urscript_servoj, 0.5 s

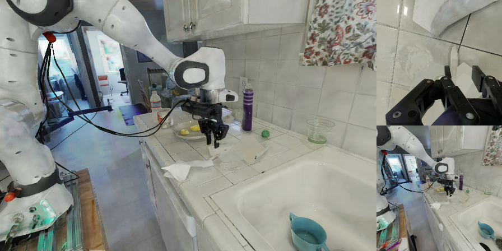R joints -17 19 -2 -113 1 132 -27, 575 -196 277, 0 0 -100, -14 99 0, 36. Camera 172 -698 614, 47 80 -37, 84 -53 -7
servoj([-0.2942, 0.3339, -0.0358, -1.9667, 0.0207, 2.3017, -0.4670])
rq_move(149)

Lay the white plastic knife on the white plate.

servoj([-0.3038, 0.3677, -0.0323, -1.9905, 0.0231, 2.3558, -0.4832])
rq_move(181)
